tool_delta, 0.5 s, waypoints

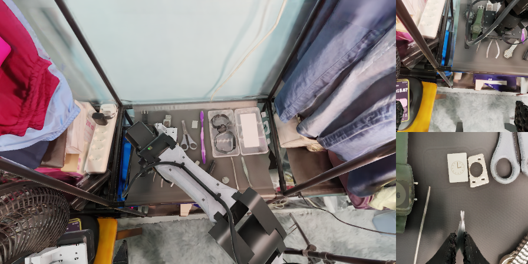R -90 709 224, 1 96 28, 100 -1 -2, 9. L -176 454 -23, -8 73 68, 99 0 12, 94. Camera 754, 0 91 41, 100 0 0

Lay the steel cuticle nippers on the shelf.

R488506529492497499491 L500500500500500500500
